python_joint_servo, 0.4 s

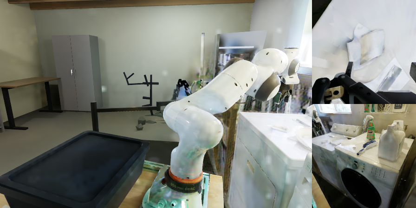R joints 42 53 31 -47 -22 112 103, 707 -459 157, 26 -7 -96, 72 -65 24, 87. Camera -594 -82 457, 92 31 -26, 32 -95 0
arm.servo_j([0.726, 0.924, 0.533, -0.816, -0.381, 1.946, 1.801])
arm.gripper.move(0.087)

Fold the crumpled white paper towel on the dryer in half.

arm.servo_j([0.734, 0.934, 0.527, -0.795, -0.381, 1.941, 1.801])
arm.gripper.move(0.088)
